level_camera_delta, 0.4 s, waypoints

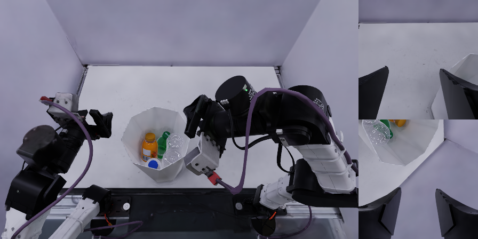R 35 429 260, -66 71 25, -66 -71 24, 56. L -249 497 320, 15 14 98, 99 -9 -14, 81. Camera 854, 0 86 51, 100 0 0

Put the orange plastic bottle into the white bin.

R510496497501497503499 L500500500500500500501
